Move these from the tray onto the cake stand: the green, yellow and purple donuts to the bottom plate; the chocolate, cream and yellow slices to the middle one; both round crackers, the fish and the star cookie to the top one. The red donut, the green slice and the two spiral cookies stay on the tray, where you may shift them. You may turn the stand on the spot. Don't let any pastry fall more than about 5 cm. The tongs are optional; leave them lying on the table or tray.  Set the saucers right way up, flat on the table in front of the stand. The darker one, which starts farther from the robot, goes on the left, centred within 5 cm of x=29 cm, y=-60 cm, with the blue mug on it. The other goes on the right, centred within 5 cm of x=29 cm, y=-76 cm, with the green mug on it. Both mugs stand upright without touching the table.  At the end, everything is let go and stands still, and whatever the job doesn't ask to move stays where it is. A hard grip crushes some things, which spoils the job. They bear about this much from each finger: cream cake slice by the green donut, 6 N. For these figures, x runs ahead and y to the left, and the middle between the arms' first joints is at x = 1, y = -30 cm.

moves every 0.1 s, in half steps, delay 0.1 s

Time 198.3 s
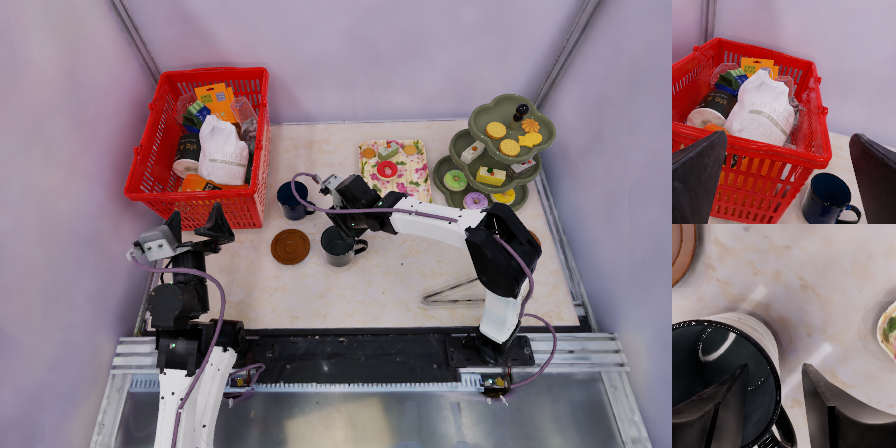C561 R496721371458580542572501570038 L424652347483468593596474509086

R502502499500500498462
R504502499500500498462
R504502499500500498474
R504500499500498498494
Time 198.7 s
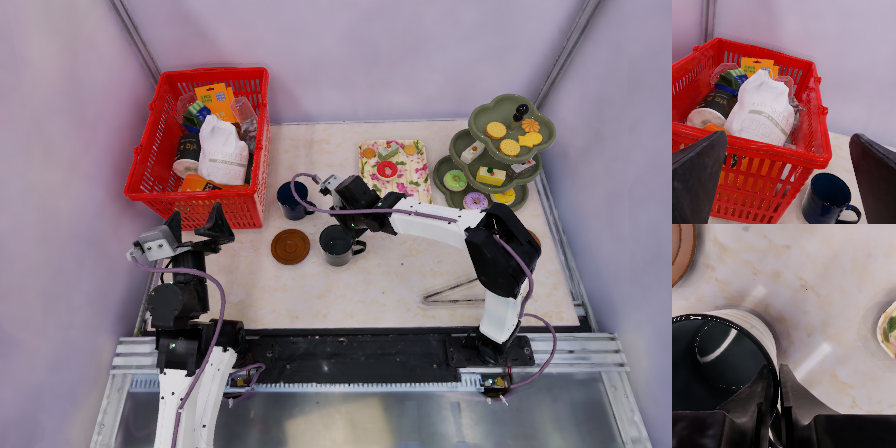C561 R496721371458580543572501569006 L424652347483468593596474509086

R504500499500498498494
R504500499500498498494
R512494493497498495494
R520486486494498490494
R522452485492500490494
R525418483491500487494
R531386489496504493494
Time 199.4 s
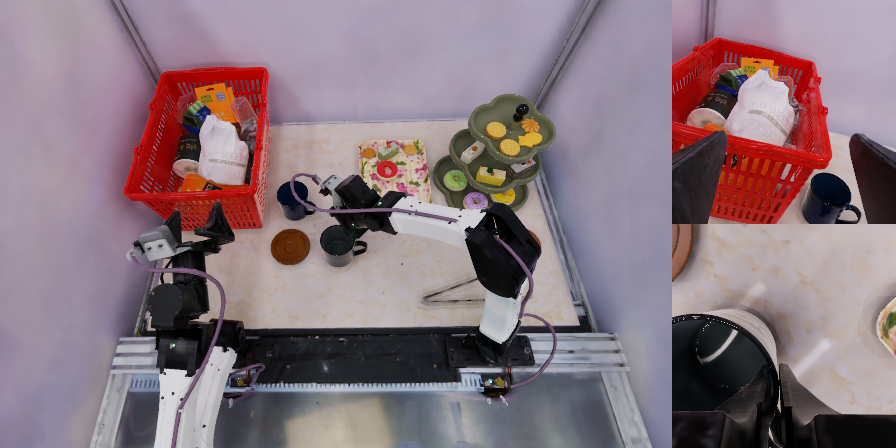C561 R498721370462584540572500569006 L424652347483468593596474509086

R528360505505510505494
R558362514513522515494
R592370519516534518494
R632388516514544518494
